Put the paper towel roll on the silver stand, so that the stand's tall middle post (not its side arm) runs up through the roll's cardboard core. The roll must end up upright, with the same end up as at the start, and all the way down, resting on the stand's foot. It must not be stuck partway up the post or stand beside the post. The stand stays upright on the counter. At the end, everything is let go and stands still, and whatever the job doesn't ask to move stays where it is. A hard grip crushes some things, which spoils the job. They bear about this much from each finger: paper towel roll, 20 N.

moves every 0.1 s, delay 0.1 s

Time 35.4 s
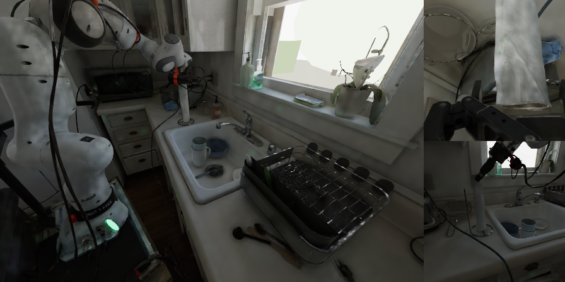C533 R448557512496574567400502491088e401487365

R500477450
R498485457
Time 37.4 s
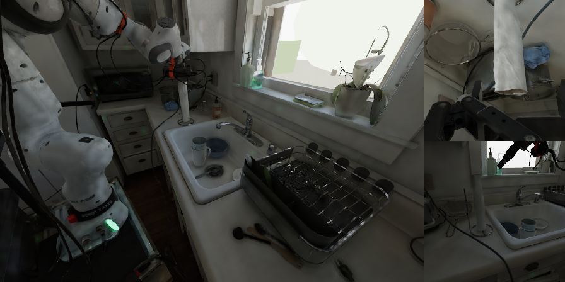C533 R449546490496574567400501493088e400481344

hold
hold
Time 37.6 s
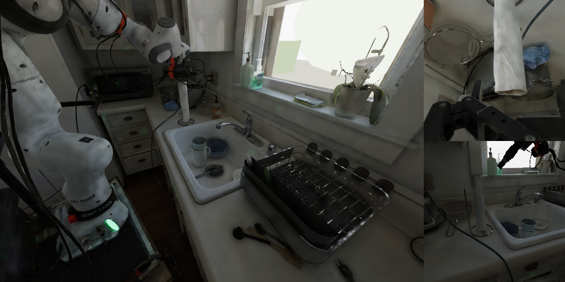C533 R449546490496574567400501493088e400480343

hold
hold
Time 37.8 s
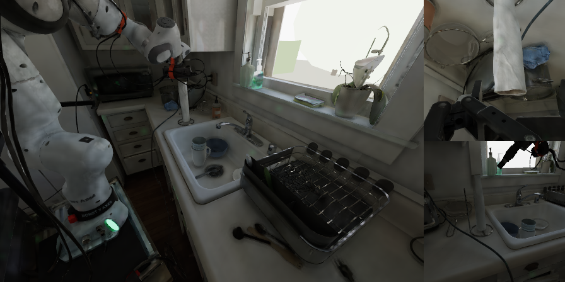C533 R449546490496574567400501493088e400480343

hold
hold
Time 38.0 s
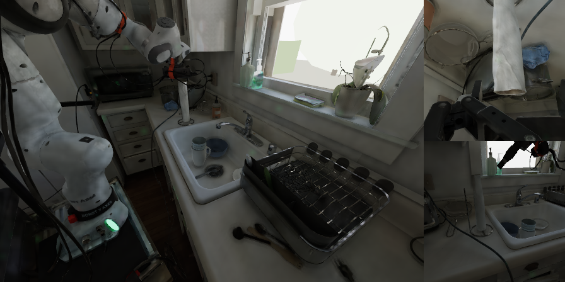C533 R448546490496574567400501492088e400480343

hold
hold
